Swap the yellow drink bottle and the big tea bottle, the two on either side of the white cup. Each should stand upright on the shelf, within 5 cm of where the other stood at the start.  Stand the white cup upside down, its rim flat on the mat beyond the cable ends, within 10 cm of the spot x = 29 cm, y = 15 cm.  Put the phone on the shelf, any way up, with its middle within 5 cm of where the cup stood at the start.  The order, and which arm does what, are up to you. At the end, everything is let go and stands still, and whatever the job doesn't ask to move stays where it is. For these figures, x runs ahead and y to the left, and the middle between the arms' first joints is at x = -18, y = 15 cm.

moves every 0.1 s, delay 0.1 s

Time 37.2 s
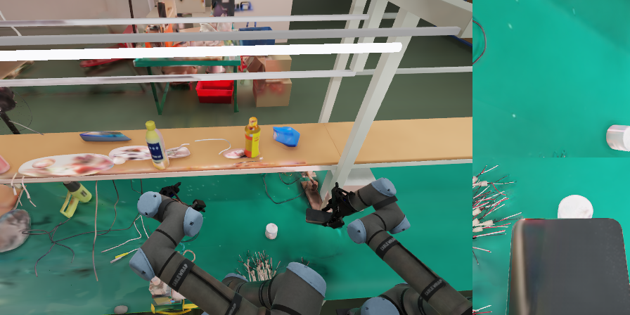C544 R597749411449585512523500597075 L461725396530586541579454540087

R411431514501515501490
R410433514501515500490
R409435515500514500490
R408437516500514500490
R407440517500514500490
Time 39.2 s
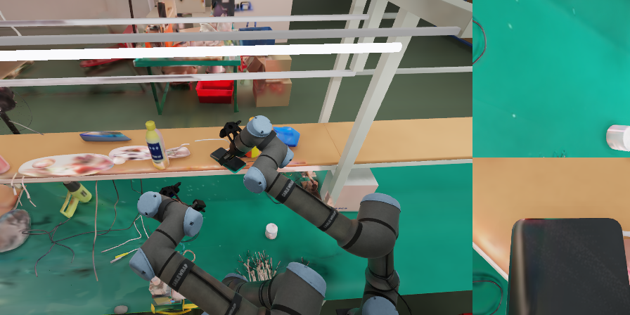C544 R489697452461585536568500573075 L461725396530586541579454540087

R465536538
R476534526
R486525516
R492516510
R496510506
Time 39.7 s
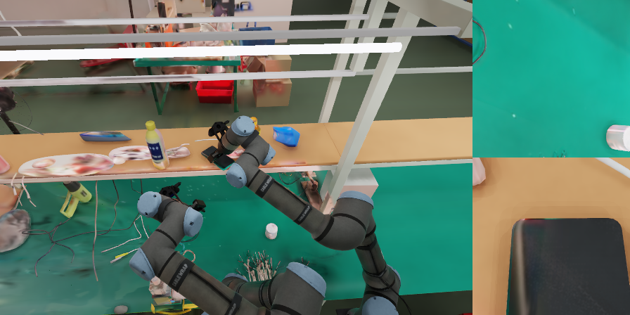C544 R478706463462585536569500572075 L461725396530586541579454540087

R498506504
R498504502
R499504502
R499503501
hold
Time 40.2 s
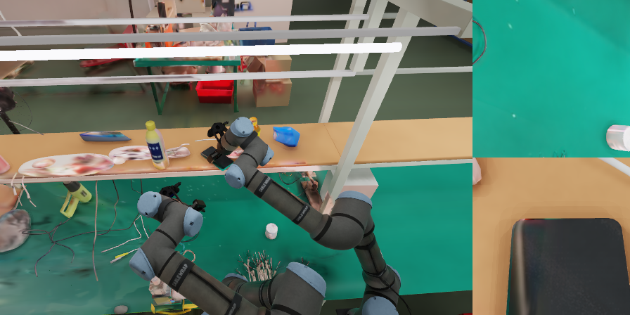C544 R477708464462585536569500572075 L461725396530586541579454540087

hold
hold
hold
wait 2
R500499500500500500514
R500499500500500500512
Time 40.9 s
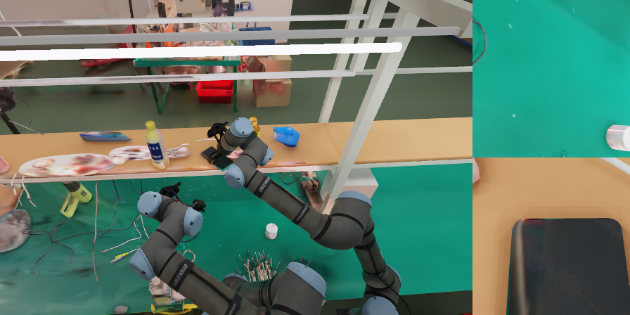C544 R477708464463585537570500572075 L461725396530586541579454540087

R503493497500500500512
R505487495500500500512
R512475487500500500510
R518464480
R529461464
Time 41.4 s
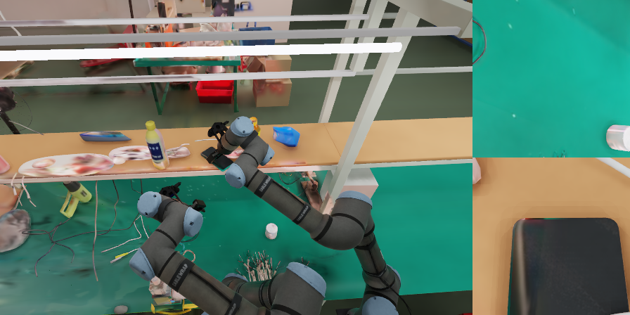C544 R479706463463585536569500572087 L461725396530586541579454540087

R537463451
R545471439
R550479430
R548485431
R545489435
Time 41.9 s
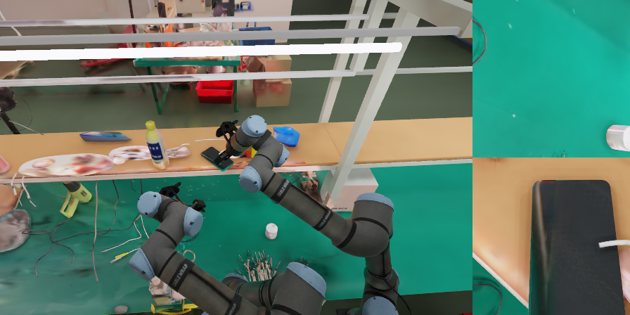C544 R489696448463585537569500572087 L461725396530586541579454540087

R537492447
R529494459
R519496473
R512498483
R506499491
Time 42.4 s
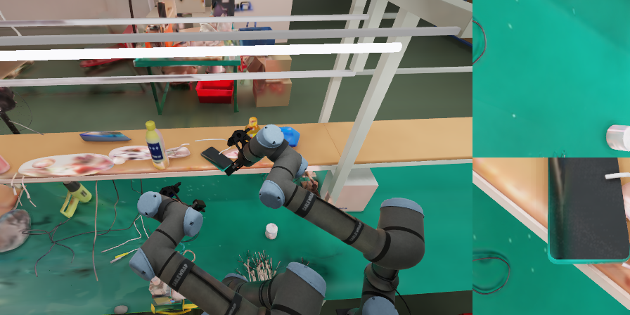C544 R500694433463585537569500572087 L461725396530586541579454540087

R503499495
R501499498
hold
hold
hold
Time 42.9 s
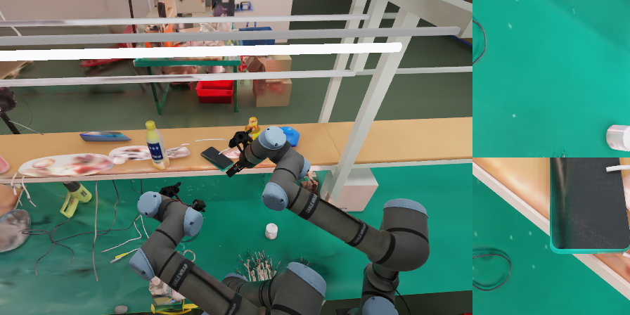C544 R501694432463585537569500572087 L461725396530586541579454540087

hold
hold
hold
hold
hold
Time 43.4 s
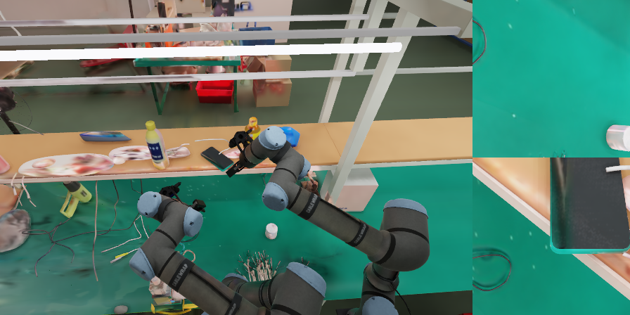C544 R501693432463585537570500572087 L461725396530586541579454540087

hold
hold
hold
hold
hold
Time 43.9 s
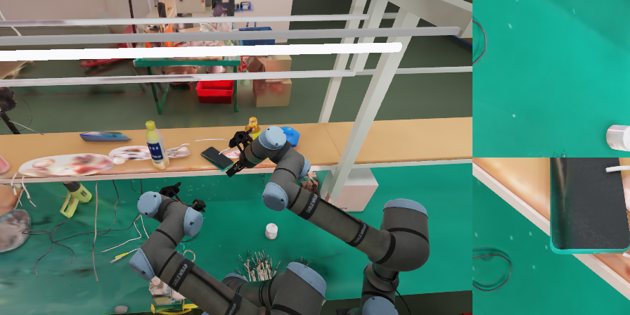C544 R501693432463585537570500572087 L461725396530586541579454540087

done
